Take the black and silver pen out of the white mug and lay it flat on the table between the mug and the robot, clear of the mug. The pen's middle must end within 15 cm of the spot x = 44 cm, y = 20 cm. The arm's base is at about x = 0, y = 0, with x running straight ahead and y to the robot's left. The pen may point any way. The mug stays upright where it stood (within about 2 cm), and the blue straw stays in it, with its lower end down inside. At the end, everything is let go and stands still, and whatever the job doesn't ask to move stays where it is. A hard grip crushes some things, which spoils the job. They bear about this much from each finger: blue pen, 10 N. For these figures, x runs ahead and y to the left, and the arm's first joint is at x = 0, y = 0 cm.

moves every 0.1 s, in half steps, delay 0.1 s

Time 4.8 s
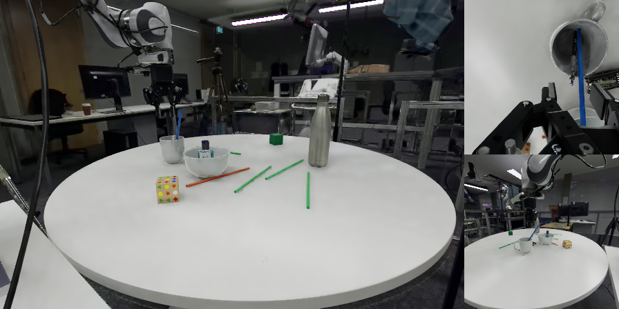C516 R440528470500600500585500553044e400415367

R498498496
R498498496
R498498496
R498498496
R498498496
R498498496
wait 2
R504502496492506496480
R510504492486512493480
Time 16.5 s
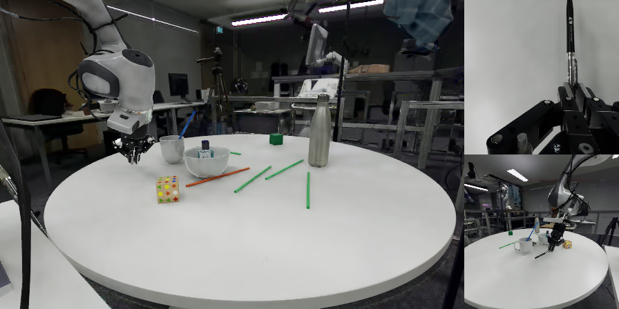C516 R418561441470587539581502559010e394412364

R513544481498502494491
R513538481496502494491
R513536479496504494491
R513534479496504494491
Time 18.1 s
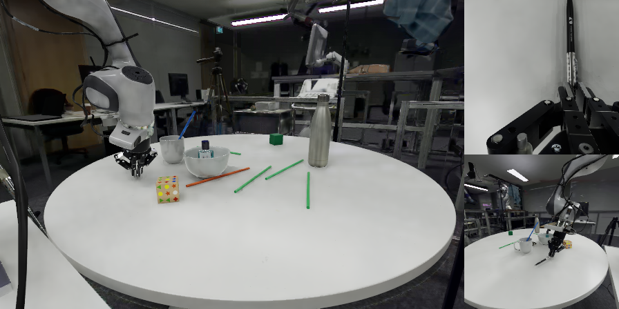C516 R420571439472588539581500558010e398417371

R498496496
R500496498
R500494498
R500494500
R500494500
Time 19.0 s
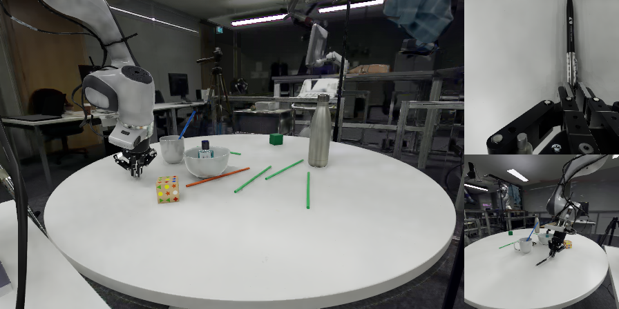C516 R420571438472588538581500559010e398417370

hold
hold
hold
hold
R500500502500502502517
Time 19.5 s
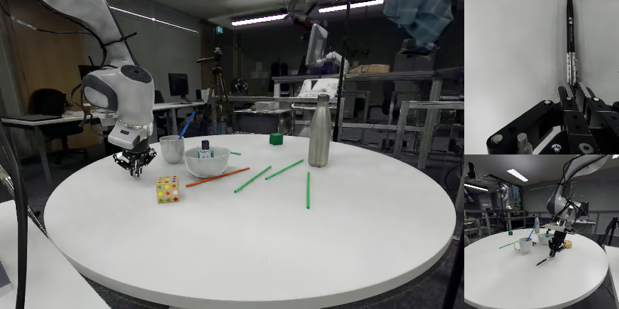C516 R419571438472588538581500559010e398416370

R500500502500502502517
R500500502500500502517
R500500502502500500508
hold
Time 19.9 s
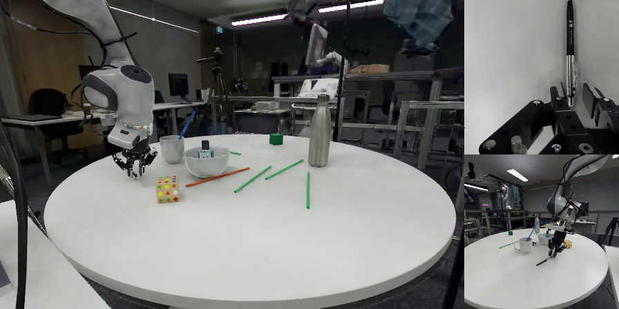C516 R419571438472588538581500558027e398416370

hold
hold
hold
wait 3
R502474498500500500540
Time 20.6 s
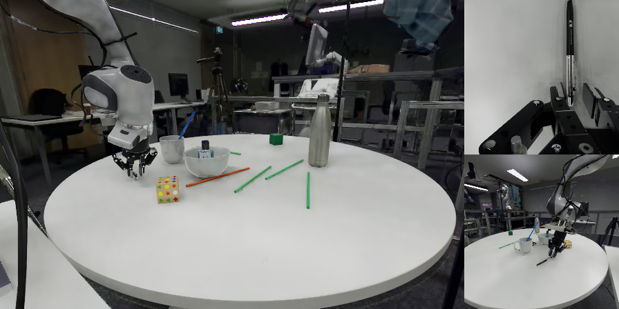C516 R420571438473588538581500558027e398416370

R506450494500500502540
R509410486500500502540
R511378475498500502540
R507370472498500502540
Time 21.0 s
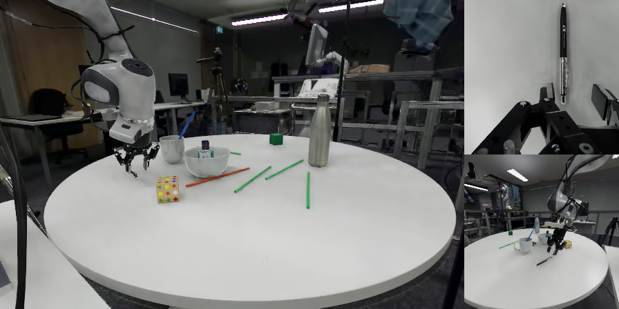C516 R422565438473588539581499559051e396414365

R500372468498502502532
R493412470498502502524
R489450475496502504515
R489482479496500504506
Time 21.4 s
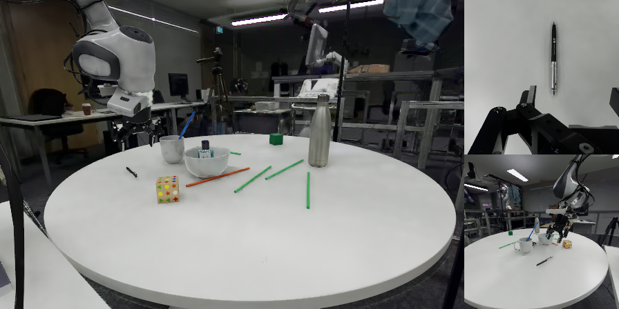C516 R423548437473587541581498558085e390407352

R493500484494500502500
R495506488494500502500
R498506492494500502500
R498502496
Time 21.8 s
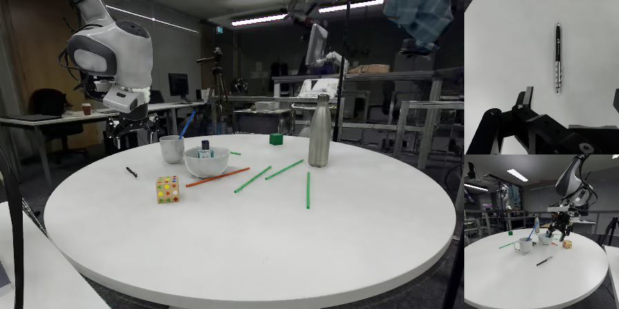C516 R422547435473587540581498558088e389405349

hold
hold
hold
hold
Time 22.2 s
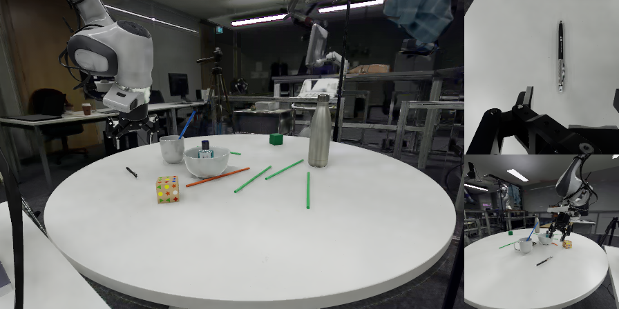C516 R422547434472588539581500558088e389405349

hold
hold
hold
hold
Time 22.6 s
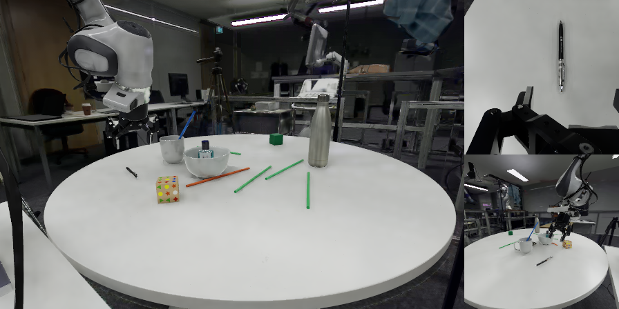C516 R422547434472588539581500558088e389405349

hold
hold
hold
hold
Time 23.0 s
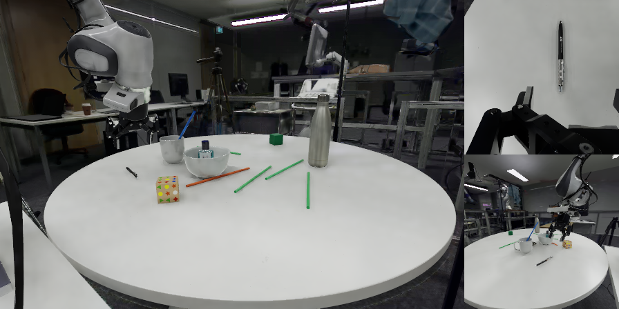C516 R422547434472588539581500558088e389405349

hold
hold
hold
hold
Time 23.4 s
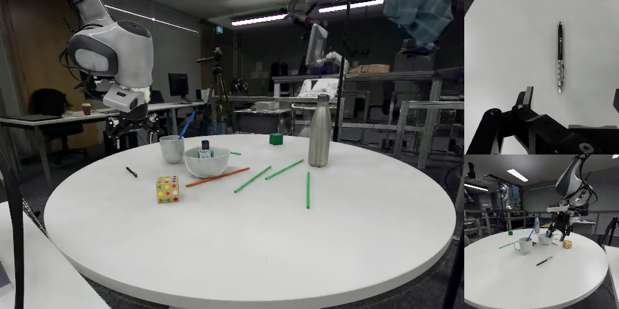C516 R422547434472588539581500558088e389405349

done
